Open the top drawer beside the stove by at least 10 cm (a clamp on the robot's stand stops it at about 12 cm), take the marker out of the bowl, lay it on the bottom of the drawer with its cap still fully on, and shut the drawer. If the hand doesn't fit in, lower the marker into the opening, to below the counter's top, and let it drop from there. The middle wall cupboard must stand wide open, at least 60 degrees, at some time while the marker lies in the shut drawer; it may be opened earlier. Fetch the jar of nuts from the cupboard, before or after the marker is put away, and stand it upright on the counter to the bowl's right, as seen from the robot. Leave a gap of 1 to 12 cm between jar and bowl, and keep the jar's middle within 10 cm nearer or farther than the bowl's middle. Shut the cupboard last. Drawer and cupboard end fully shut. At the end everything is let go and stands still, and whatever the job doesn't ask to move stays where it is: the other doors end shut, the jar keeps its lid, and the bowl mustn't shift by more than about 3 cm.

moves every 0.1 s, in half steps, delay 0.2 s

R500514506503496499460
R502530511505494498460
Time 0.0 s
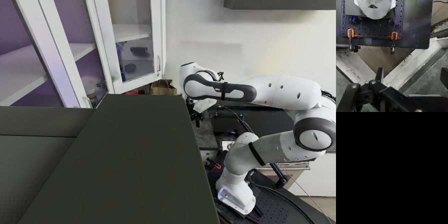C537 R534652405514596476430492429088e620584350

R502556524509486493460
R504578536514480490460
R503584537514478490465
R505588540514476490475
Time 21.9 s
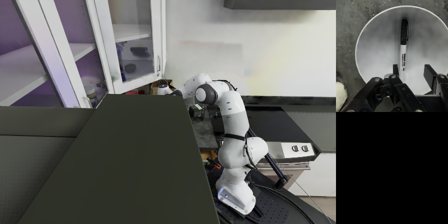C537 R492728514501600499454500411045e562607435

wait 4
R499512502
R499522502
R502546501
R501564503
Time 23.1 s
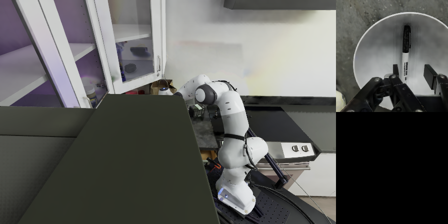C537 R495735513501600499455500411045e561609436

R490546509
R488538509
R488534510
R488532510
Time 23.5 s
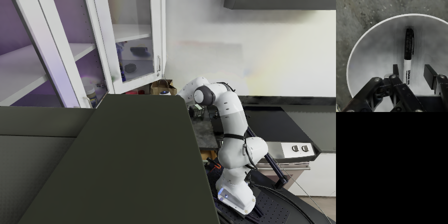C537 R495741513501600499455500411045e560611438

R488532510
R490534511
R487530512
R487524512
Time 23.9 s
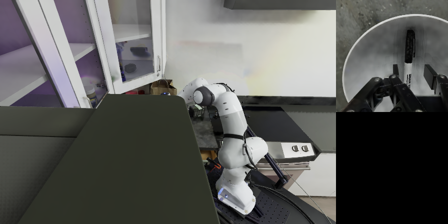C537 R495744512501600499455500411045e560612438

R487518512
R487514512
R486512514
R486512514
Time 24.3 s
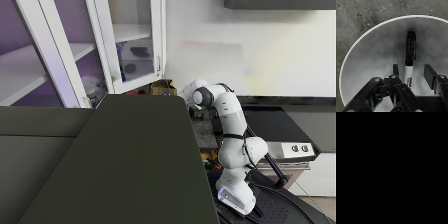C537 R495745512501600499455500411045e560613439

R487512512
R490512511
R494508506
R496504505
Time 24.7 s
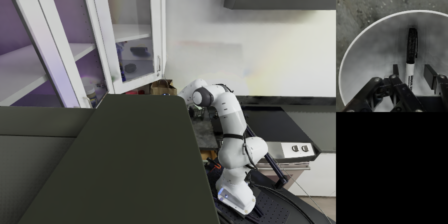C537 R494746513501600500455500411045e559615439

hold
R500496500
R503496499
R503496497
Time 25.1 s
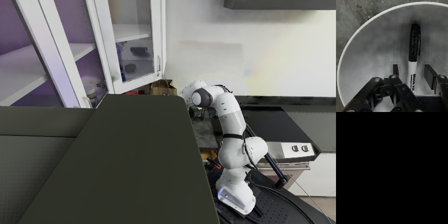C537 R493747514500600500454500411045e559616440

R504498495
R504498495
R504498495
R504498495
R504498495
R504498495
R504498495
R504498495
R504496495
R503496497
R503496497
R503496499
R503496499
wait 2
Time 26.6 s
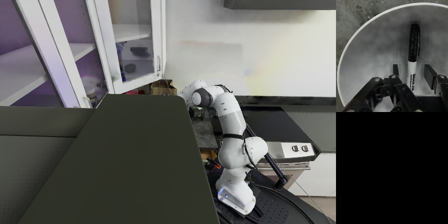C537 R494747514500600500455500411045e559616440

hold
hold
hold
R500500500499500502460
R500500500499500502460
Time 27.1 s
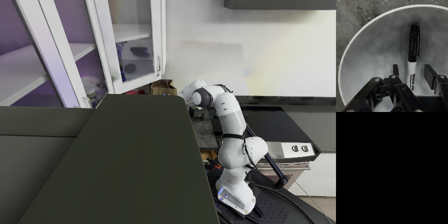C537 R494747514500600500455500411045e559615440

R500500500499500502460
R500500500499500502469
R498500499499500502479
R498500499499500502488
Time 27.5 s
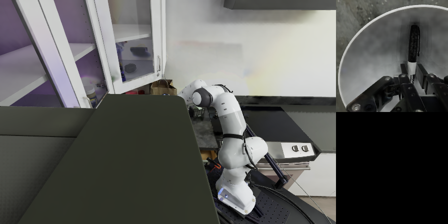C537 R494747514501600500454500411012e559615440

R498500499499500502490
R496500499499500502490
R496500499499500502490
R496500499
R496500499
R496500499
hold
R496486499
R498472499
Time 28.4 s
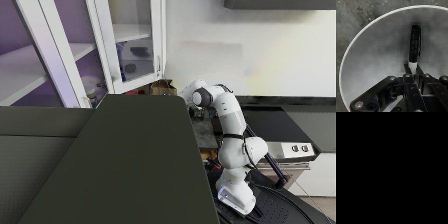C537 R494747514500600500454500411011e559615440

R498436499
R500406500
R506374496
R509356493
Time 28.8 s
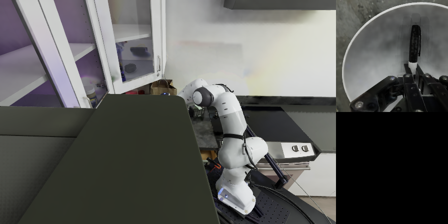C537 R493741515498600501453500411011e560612438

R512390490498496495490
R513434488496496494490
R512478485495498496490
R510504489495498496490
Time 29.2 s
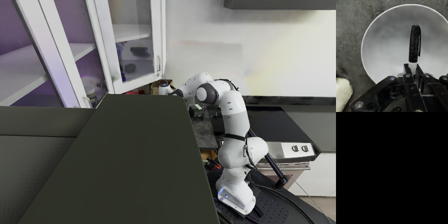C537 R492723515499600502454501411011e563605433

R507510492
R505508498
R504504501
hold
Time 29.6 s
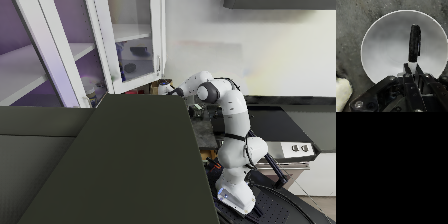C537 R494723513500600501454500411011e563603432

R499500504
R498500506
R495500507
R495500507
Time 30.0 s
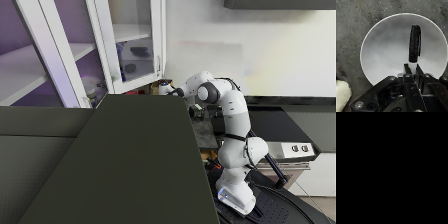C537 R494723513500600500454500411011e563603432

R495500507
R496502505
R497502501
hold
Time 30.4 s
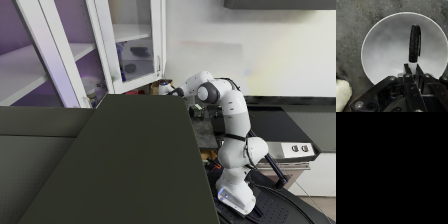C537 R494723514500600500454500411011e563603432

hold
hold
hold
hold
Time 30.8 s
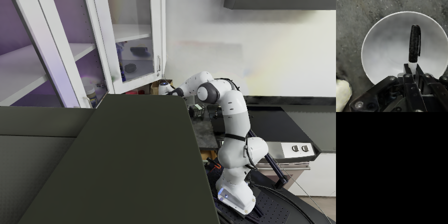C537 R494723514500600500454500411011e563604433

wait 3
R507500486501498498490
R513502471503494497490
R522506444505490493490
R534508419508486490490
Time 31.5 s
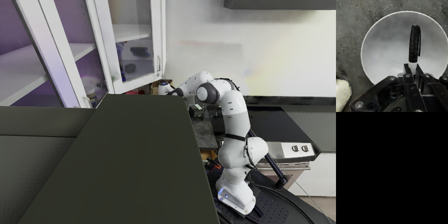C537 R493724513501600500455500411011e563603432

R540504413510484489490
R547502406513482488490
R550500403515484488490
R553500400515484488490
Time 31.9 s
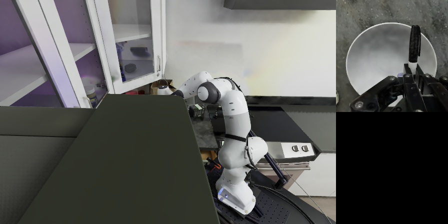C537 R496726503505600500462502408011e563599428

R546496421514490492490
R545496418514490492490
R545498418515488493490
R546502408516486491490
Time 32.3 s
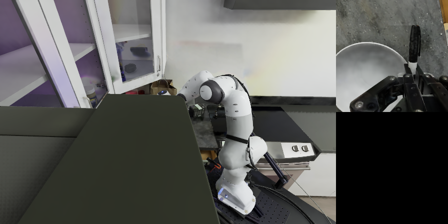C537 R501728490511599503470507405011e563593421

R539500423515490495490
R538498418513490494490
R541498417515488495490
R544500409515486493490
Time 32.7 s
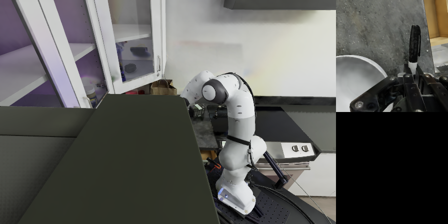C537 R505729480515599507476510403011e564589415

R536498426513490494490
R536498419513488494490
R536498417515488495490
R540502408515486495490
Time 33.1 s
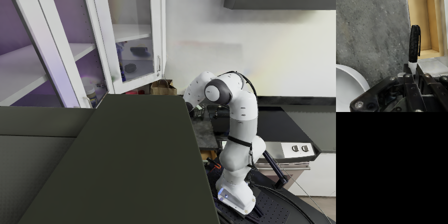C537 R510730468521597512484515402011e565585409

R534500425511488498490
R538508424511488498490
R542516426511486498490
R539520433511488498490
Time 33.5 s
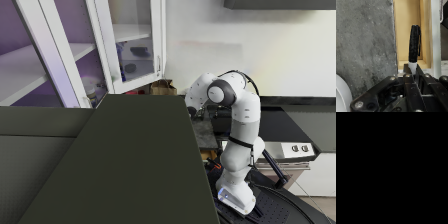C537 R514732459525596516491518402011e566583405

R541542453509490499490
R541558476508494503490
R535564491507496505490
R533580502502498505490
